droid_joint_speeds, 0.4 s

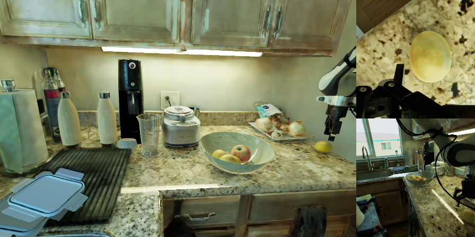R joints -18 30 -14 -112 12 140 -77, 522 -327 86, -2 0 -100, -60 80 1, 88. Camera 105 692 423, 86 -40 -31, -41 -91 3

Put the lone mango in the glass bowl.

[0.00, 0.00, 0.01, 0.00, 0.00, 0.00, 0.00, 0.00]
